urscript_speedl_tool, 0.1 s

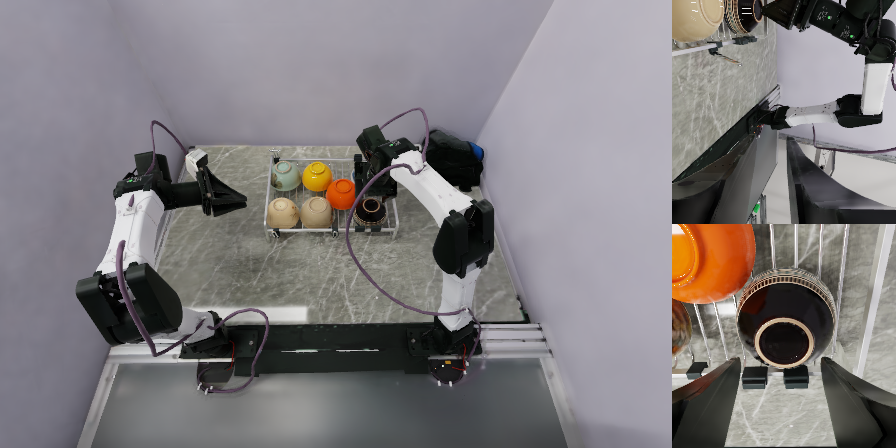R 124 710 518, -1 93 38, 100 0 3, 67. L -224 584 414, 87 30 40, 32 -95 2, 26. Camera 855, 2 86 51, 100 -2 0

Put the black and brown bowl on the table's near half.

speedl(in_tool([-0.004, -0.002, 0.024, 0.01, 0.03, 0.00]), a=5) # right
rq_move(53) # right
speedl(in_tool([0.003, 0.003, -0.001, 0.00, 0.00, 0.00]), a=5) # left
rq_move(179) # left
